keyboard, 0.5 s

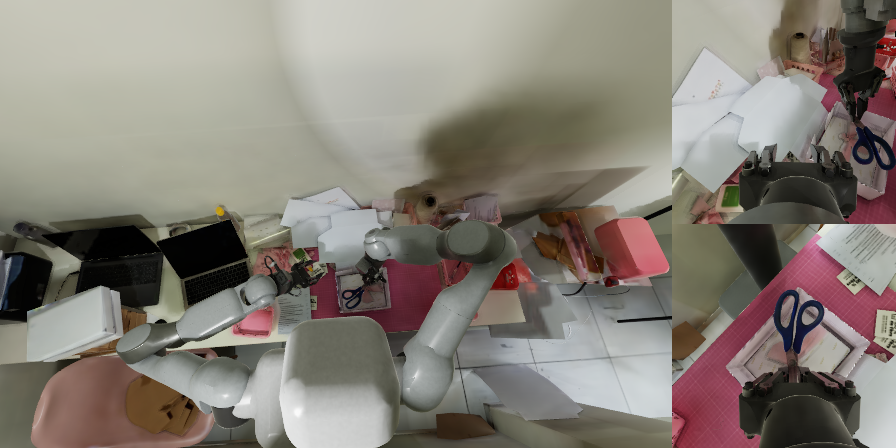R 104 1235 256, -5 97 -22, -75 11 65, 15. L -82 1152 300, 58 67 47, 59 5 -81, 53. Camera 1364, -1 92 38, 100 1 0

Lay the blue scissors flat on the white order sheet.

R> a39 r7 w13 e14 x15 L> d33 f22 s24 k4 e9 j3 x1
